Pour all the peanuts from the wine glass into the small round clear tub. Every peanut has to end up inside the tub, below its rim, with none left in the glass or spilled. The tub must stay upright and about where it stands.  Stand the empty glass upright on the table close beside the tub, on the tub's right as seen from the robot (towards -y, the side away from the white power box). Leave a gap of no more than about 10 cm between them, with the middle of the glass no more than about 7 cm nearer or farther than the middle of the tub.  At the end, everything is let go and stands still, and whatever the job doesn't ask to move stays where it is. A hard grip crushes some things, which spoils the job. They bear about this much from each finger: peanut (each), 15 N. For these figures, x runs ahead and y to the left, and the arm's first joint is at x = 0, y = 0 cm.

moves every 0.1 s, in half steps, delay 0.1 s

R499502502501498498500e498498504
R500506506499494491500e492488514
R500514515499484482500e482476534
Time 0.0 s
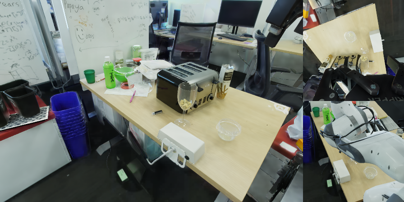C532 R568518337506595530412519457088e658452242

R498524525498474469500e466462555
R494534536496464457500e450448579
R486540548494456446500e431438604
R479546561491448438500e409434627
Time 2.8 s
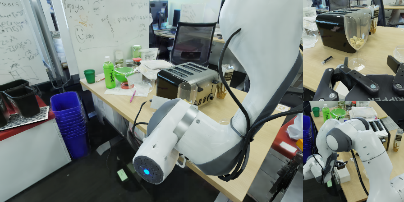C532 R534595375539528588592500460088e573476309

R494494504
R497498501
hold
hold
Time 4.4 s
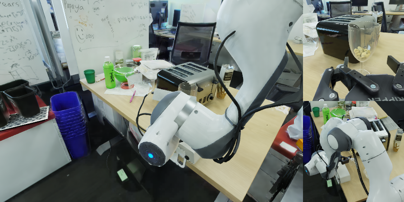C532 R536592388539523589592500460088e573477312

R514518549492500503500
R511516537492498503500
R507516529492498503500
R507516525492498503500
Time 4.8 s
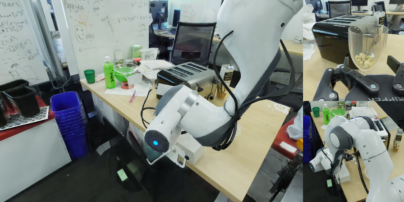C532 R539593398539523589592500460088e575478316

R506514522492498503500
R505514515492500503500
R505514515492500503500
R505514515492500503500
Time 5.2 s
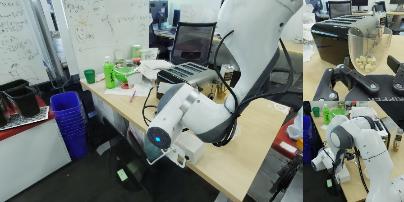C532 R540593401539523589592500460088e576478317

R506516518492498503500
R504516517492498503500
R504516512492498503500
R501516507492500503500
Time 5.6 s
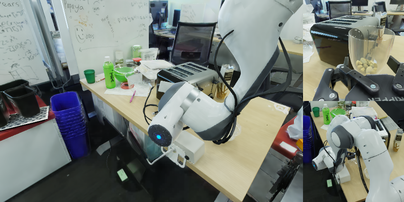C532 R541593403539523589592500460088e576478318

R500516504492500503500
R499516502492498503500
R499516502492498503500
R501512503495500502500
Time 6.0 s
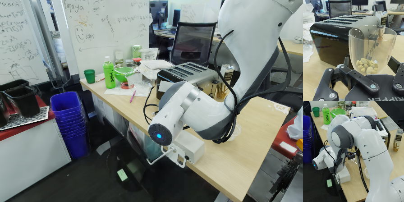C532 R541593403539523589592500460088e576478318

R502508501
R500504500
hold
hold
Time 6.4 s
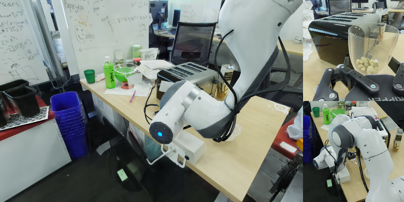C532 R542595404539526589592499460088e577478319

hold
hold
hold
hold
hold
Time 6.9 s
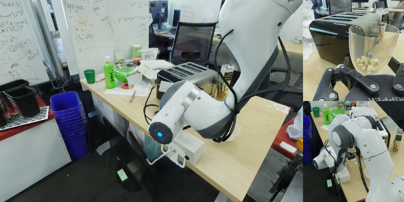C532 R541595403538526589592499460088e577478319

hold
R502498501500500500460
R502498501500500500460
R502498501500500500460
R501498498500500500460
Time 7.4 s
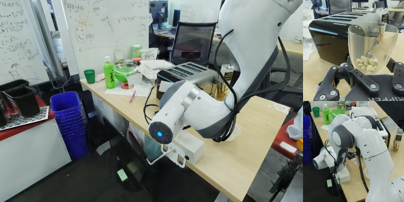C532 R541595404539526588592500460077e577478319

R501498498500500500460
R501498498500500500460
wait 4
R501480498
R501462498
R503418499
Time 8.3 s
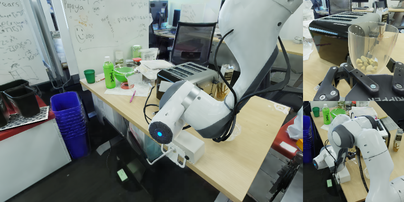C532 R541595403539526588592499460077e577477319

R504376500
R525360491495496487490
R548362479487494475490
R574392463479492463490
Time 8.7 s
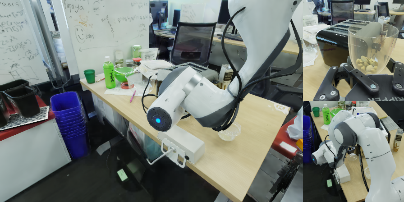C532 R539582405537525589593496462077e581470317

R590422455474490459490
R599450450472488458490
R603466450472488458490
R606476447472488458490
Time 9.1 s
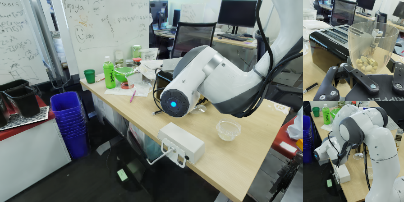C532 R548570402538526589591473469077e590459312

R606482447472486458490
R606486447472486458490
R608490449472484458490
R581488462480488470490
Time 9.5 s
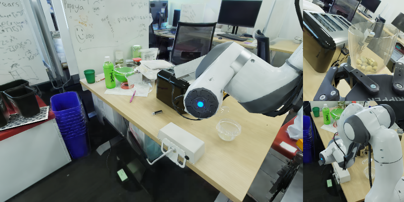C532 R562570396539529588584449480077e598452308

R580492464480488470490
R582496465480486470490
R568498472484488476490
R578502469483486473490
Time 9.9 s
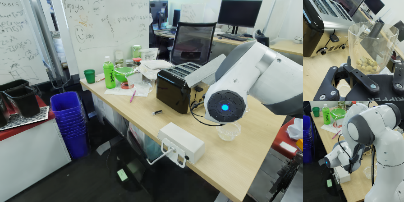C532 R571570391539531587576435489077e603449305

R583506467480486470490
R572506472482488475490
R578510469482488475490
R582516469481486473490
